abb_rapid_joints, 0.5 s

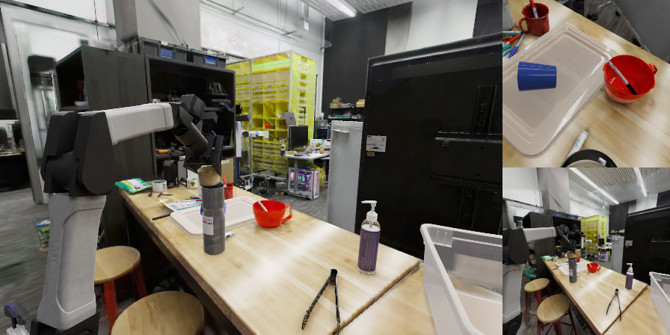R joints 12 103 111 -44 1 -6, 476 97 267, 79 16 -60, 27 -96 9, 61. Camera -112 -424 446, 83 52 -20, 53 -85 0
MoveAbsJ [12.3,103.4,110.8,-44.0,0.5,-6.3], vmax, fine, tool0;
g_MoveTo 61.2;

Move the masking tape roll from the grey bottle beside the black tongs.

MoveAbsJ [8.3,116.6,147.6,-68.3,-3.0,-8.7], vmax, fine, tool0;
g_MoveTo 53.5;
